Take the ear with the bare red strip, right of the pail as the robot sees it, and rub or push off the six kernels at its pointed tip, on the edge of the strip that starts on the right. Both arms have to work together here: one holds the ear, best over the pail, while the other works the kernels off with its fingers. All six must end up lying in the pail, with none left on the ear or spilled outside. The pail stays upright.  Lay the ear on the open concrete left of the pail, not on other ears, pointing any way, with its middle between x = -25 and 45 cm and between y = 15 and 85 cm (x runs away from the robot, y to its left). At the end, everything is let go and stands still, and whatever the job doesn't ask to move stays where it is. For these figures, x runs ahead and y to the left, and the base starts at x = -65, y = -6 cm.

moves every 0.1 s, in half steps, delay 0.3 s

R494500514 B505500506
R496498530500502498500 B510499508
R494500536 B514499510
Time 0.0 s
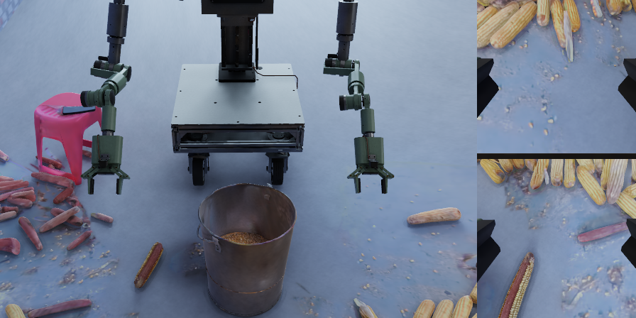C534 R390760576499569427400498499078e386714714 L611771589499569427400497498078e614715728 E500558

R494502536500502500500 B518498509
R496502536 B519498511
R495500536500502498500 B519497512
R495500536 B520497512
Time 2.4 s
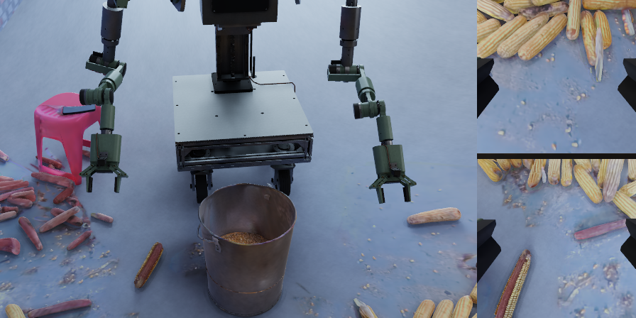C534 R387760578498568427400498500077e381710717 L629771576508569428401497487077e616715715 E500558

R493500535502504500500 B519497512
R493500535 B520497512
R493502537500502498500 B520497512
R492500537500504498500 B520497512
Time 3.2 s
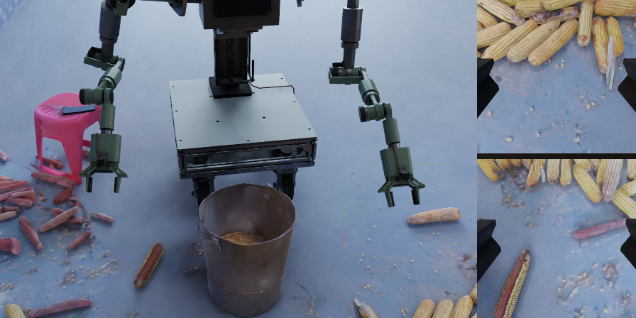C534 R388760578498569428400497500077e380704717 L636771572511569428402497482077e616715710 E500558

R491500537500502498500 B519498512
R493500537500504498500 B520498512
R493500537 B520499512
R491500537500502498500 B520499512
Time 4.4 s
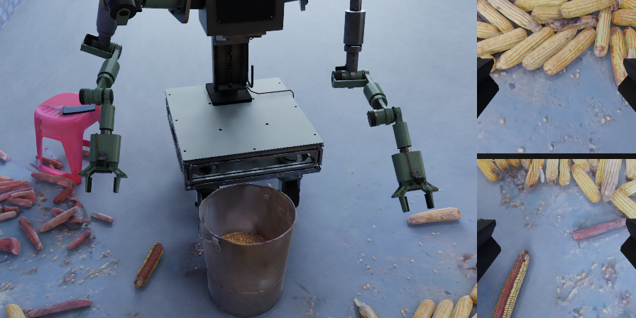C534 R388760578498569428400497500077e379690716 L646771566515569429403497476077e618715703 E500558

R491500537500504498500 B520499512
R491498537 B520499512
R491498537 B520499511
R490500537501504498500 B520499511
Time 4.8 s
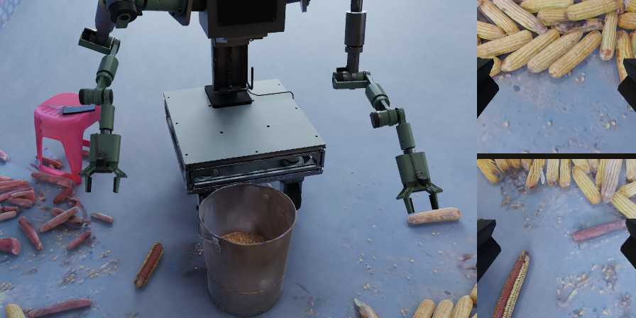C534 R387760578498568427400497500077e378684715 L650771565517569429403497474077e619715701 E500558

R498500522 B515499508
R505498505 B510499506
R506498500 B505500504
R506500502
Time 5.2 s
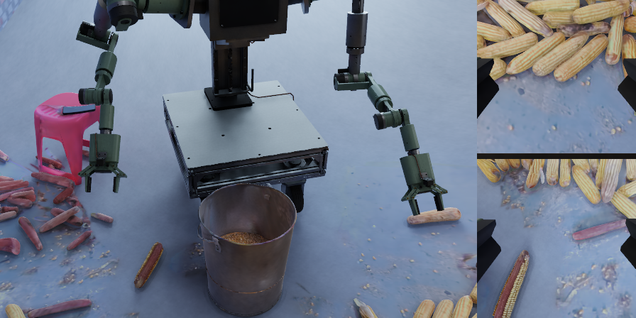C534 R387760577498569427400497500077e378679713 L653771563518569430404497472077e619715698 E500558

R508500502
R506498502
R504498501
hold
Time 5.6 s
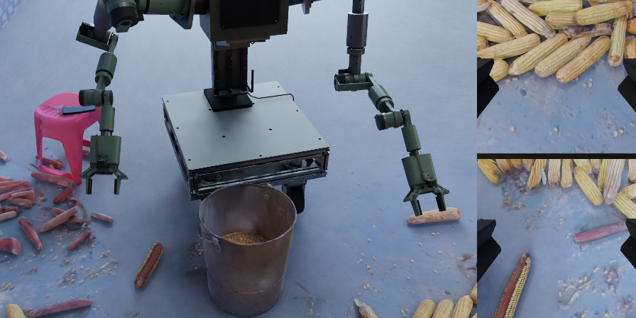C534 R388760576499569427400498500077e378679711 L654771563519569430404497472077e620715698 E500558

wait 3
R507512498508502500500
R514524494517502499500
R522538488528504496500
R529550485539506494500
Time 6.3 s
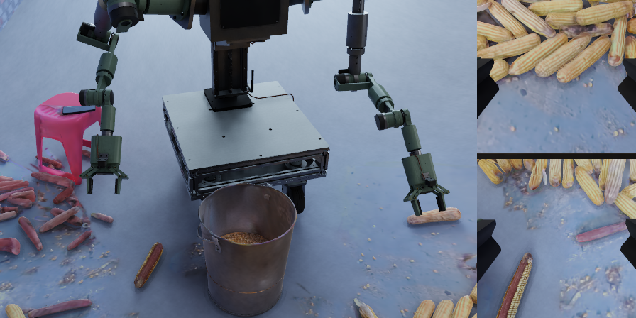C534 R389762577498571430400498500077e380682708 L654771563519569430404497472077e620715698 E500558

R533550478539508494500
R533548478538508496500e502580376
R536546477537506494500e497570366
R529546477538504496500
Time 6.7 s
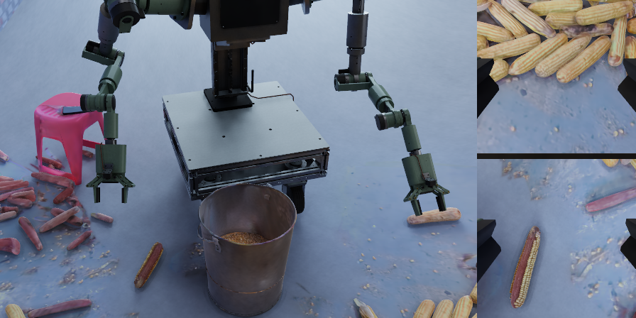C534 R396771574499587450400502505077e385696693 L654771563519569430404497472077e620715698 E500558

R531548480539506494500
R534546476539506494500
R532548482539506494500
R535548479539506494500
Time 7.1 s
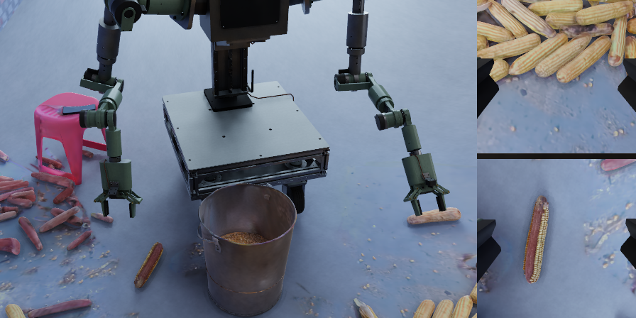C534 R402783571501598479401503511077e388709665 L654771563519569430404497471077e620715698 E500558

R533550480539508494500
R532548482539508494500
R536556483539506494500
R534564489539506494500
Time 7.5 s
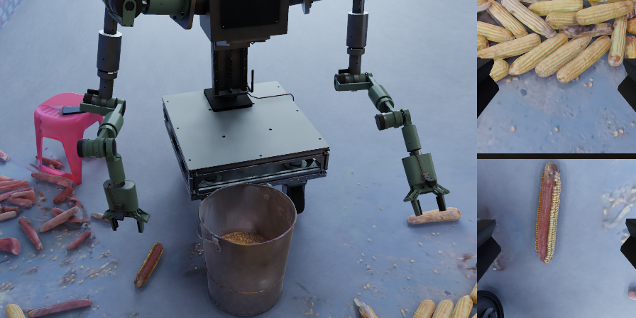C534 R409794568504600509402503517077e394713637 L655771563519569430404497471077e620715698 E500558

R531576501530506496500
R524590517521504498500
R517578520509500498500
R508566529
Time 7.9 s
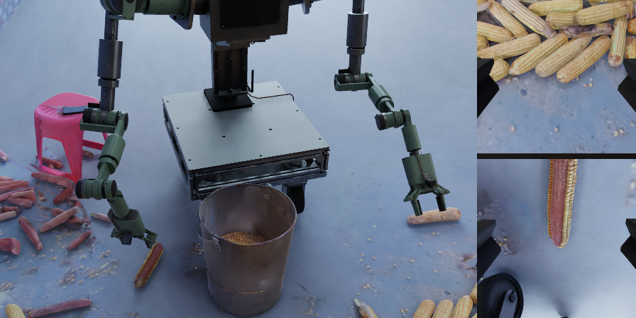C534 R416809566509593535403501523077e401711614 L655771563519569430404497471077e620715698 E500558

R507548521
R504536516
R502518507
hold
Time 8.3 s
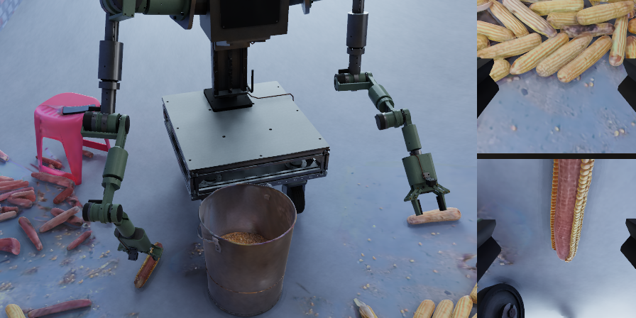C534 R418824572509591540403500523077e403708605 L655771563519569430404497471077e620715698 E500558

hold
hold
hold
R499512512
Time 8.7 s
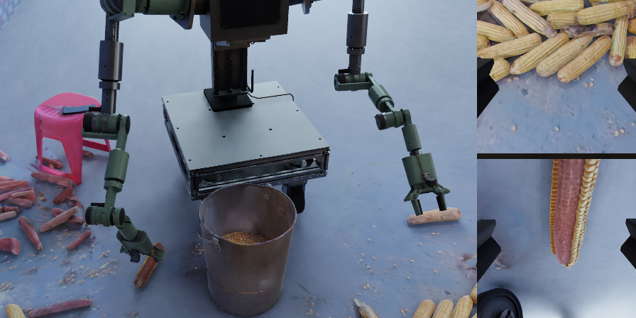C534 R418826573509591540403500523077e404708605 L655771563519569430404497471077e620715698 E500558

R497526524500502500500
R497546539
R496560549
R501558540502502501500
R502552528
R505538518
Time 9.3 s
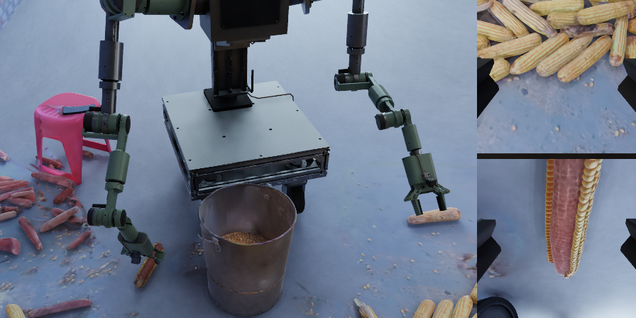C534 R418835579509592539403500524077e404707604 L655771563519569430404497471077e620715698 E500558

R503526505
R502514507500500500460
R501502498500500500460
R501498496500500500460
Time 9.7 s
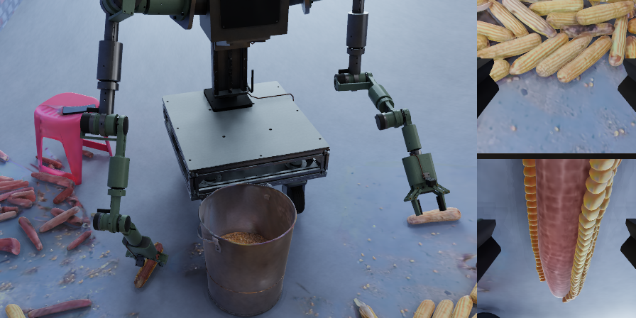C534 R419845586510591540403500525077e404704597 L655771563519569430404497471077e620715698 E500558

R500498500500500500460
R500500500500500500460
R500500500500500500460
R500500500500500500460
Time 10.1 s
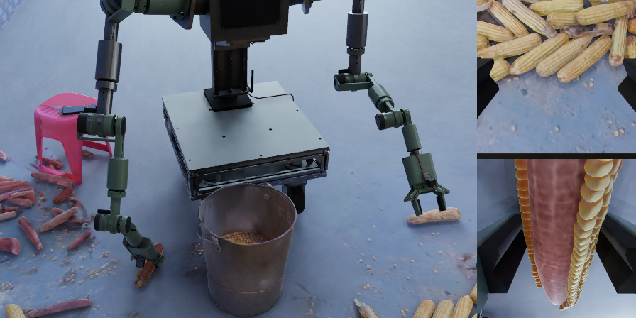C534 R419845585510591540403500525046e403702592 L655771563519569430404497471077e620715698 E500558

hold
hold
hold
hold
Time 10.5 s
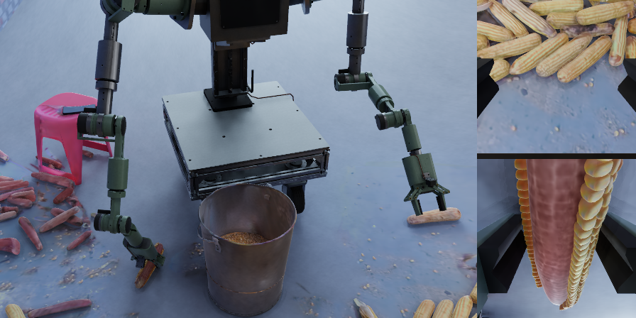C534 R419845585510591539403500525046e403702592 L655771563519569430404497471077e620715698 E500558

R509482498501498498490 L477492502500506500493
R500474500500500500490 L477492502500506500493
R496456501e508570640 L470488504502508501494e519502512
R498416499e511600693 L433476508502520501500e532512520
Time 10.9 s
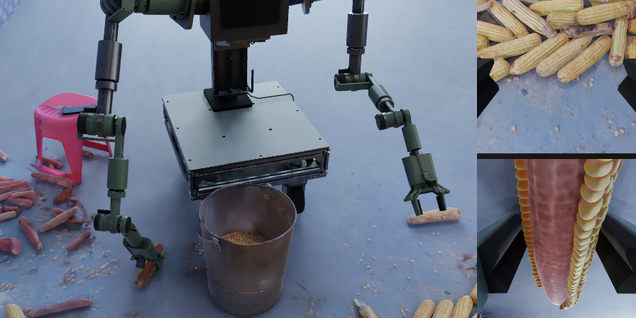C534 R419844585510591540403500524046e404703595 L654771563518569430404497472077e620715699 E500558

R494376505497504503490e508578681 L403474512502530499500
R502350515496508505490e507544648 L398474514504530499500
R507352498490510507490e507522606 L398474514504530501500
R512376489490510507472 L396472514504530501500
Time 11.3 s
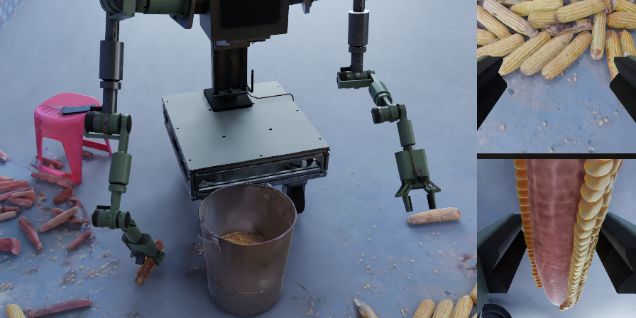C534 R419831582509592538403500524045e405709611 L640766565508570429401497486069e624714701 E500558

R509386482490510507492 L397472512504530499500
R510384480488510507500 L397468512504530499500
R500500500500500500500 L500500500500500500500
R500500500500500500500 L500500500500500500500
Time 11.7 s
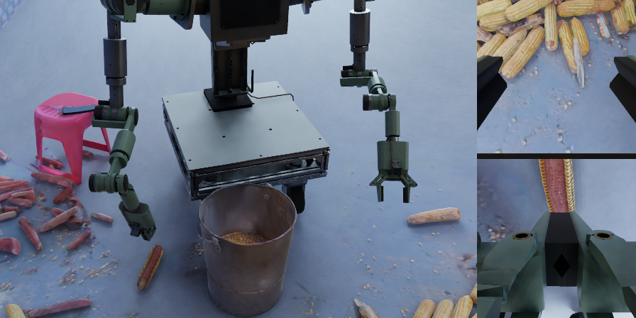C534 R420802579507595530406496533000e406714629 L617760567492572431400497509069e626714702 E500558

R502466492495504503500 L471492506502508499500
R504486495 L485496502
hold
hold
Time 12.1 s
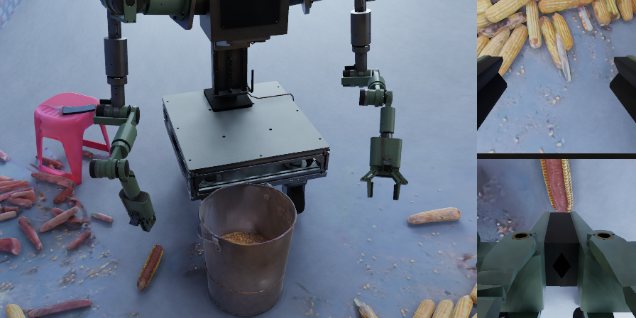C534 R421795578506596527407496536000e407715632 L610757568487573432401497515069e627713701 E500558

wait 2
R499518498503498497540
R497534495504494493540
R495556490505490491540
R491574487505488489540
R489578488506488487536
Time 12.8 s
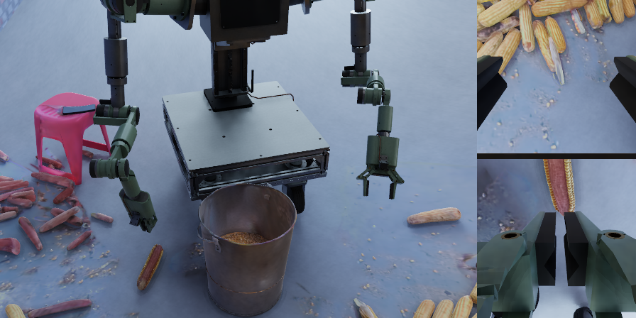C534 R420799579507595530406497533025e406714629 L610757568487573432401497515069e627713701 E500558

R490576485506488487525
R491568489505490489511
R493558490505492491500
R495542490502494492500
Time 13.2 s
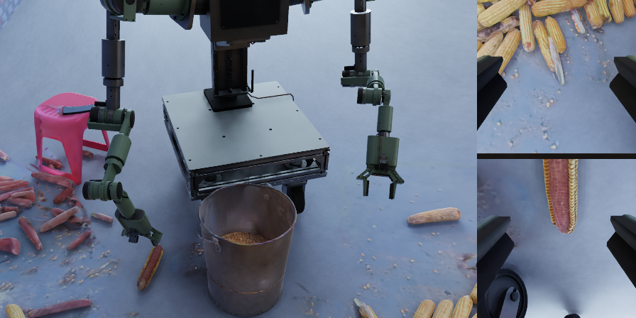C534 R418816577513593536403504524072e403713621 L610757568487573432401497515069e627713701 E500558

R496528491502496494500
R499516496
R501504498
hold
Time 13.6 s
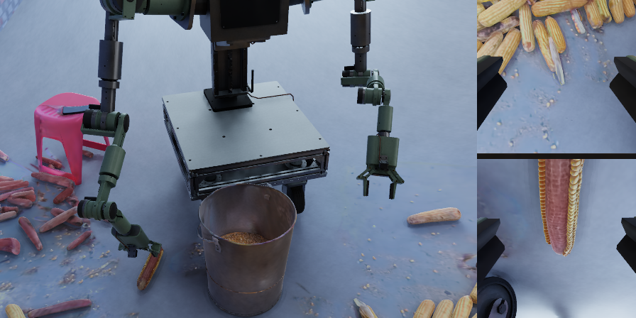C534 R417825576517591539402510519074e401710611 L610757568487573433401497515069e627713701 E500558

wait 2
R503516503
R504532507
R506550514
R509564519498498499500
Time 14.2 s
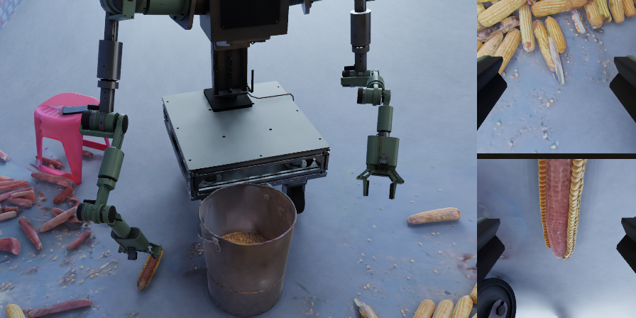C534 R417827575517591539402510520074e401709607 L610757568487573432401497515069e627713701 E500558

R511560520
R509550519
R507536512
R504524507
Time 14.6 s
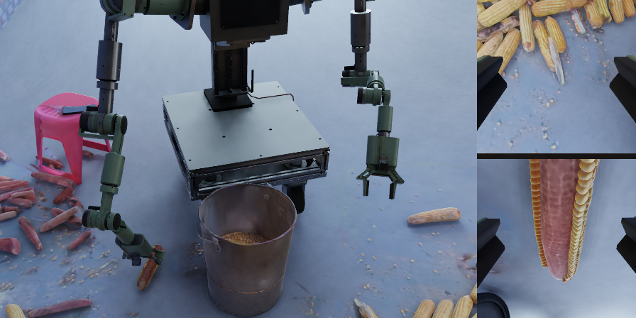C534 R419839580517591538402510519074e401706601 L610757568487573433401497515069e627714701 E500558

R501516502499500502460
R499504498500500500460e502512507
R501502498500500500460e500516515
R502502501500500500460
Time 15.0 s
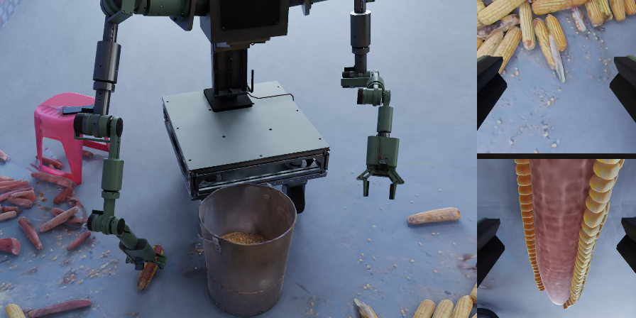C534 R420845583517591539402510518066e400703592 L610758568488573433401497515069e627715701 E500558

R500502500500500500460
R499502502500500500460
R500500500500500500460
hold
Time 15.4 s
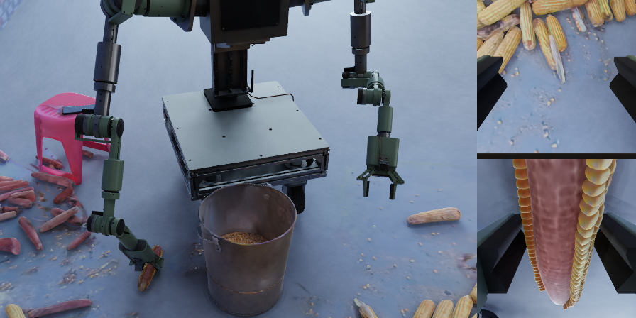C534 R419844579517591537402510518046e401703593 L610758568488573433401497515069e627715700 E500558

hold
hold
hold
R502480499e509532561 L483496501500506500500
